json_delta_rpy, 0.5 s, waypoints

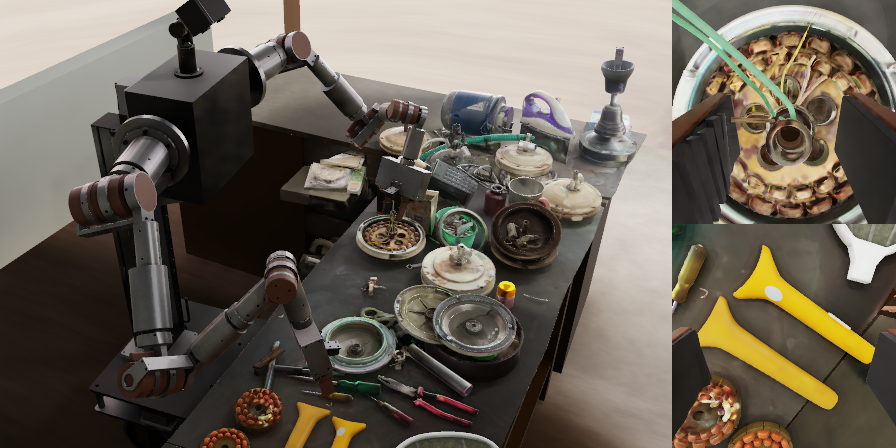R 469 -452 180, 28 1 -96, 59 -79 16, 72. L 410 262 130, -13 -39 -91, -94 34 -1, 40. Camera 872 -1471 1313, -28 77 -56, 94 34 0

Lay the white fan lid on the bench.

{"right": {"position": {"x": -1.6, "y": -1.1, "z": -1.6}, "rotation": {"roll": -0.1, "pitch": 0.0, "yaw": 0.0}}, "left": {"position": {"x": 1.1, "y": -0.4, "z": 40.4}, "rotation": {"roll": 0.0, "pitch": -0.3, "yaw": -0.1}, "grip": 1.00}}
